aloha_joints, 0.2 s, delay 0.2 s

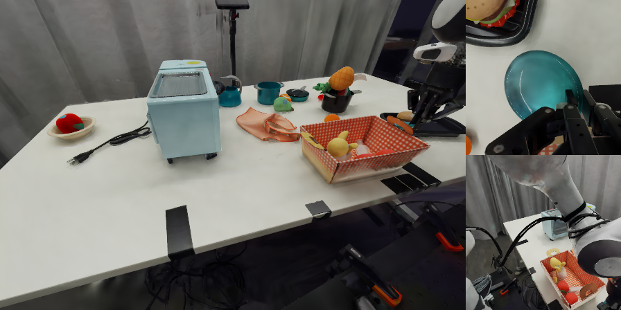R joints -47 8 7 -139 0 147 -115, 378 -307 96, 0 1 -100, -97 24 0, 13. Camera 141 390 382, 73 -31 -61, -41 -91 -2
[-0.813, 0.135, 0.130, -2.432, -0.001, 2.561, -2.008, 0.14]

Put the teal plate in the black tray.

[-0.818, 0.124, 0.135, -2.439, 0.003, 2.565, -2.013, 0.00]
